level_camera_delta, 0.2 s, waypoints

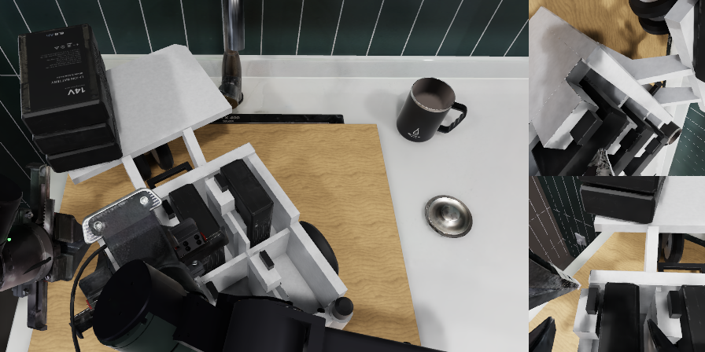R -133 487 198, -53 48 70, 81 5 58, 59. L -189 503 218, 32 77 56, 6 -60 80, 0. Camera 753, 3 86 52, 100 -4 0

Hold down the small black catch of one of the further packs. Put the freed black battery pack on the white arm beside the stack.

R512531497492505488499 L505502505501501498500
